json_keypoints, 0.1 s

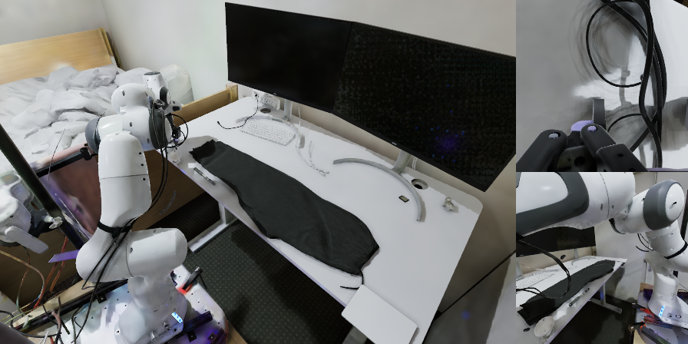R 431 605 14, 0 0 -100, -42 91 0, 59. Camera -37 -471 773, 53 53 -66, 70 -71 0
{"arm": {"points": [430.2, 605.1, 133.8, 447.1, 569.4, 13.8, 414.4, 641.0, 13.7]}}

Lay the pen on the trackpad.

{"arm": {"points": [430.3, 605.2, 133.9, 447.0, 569.5, 13.9, 414.7, 641.0, 13.8]}}
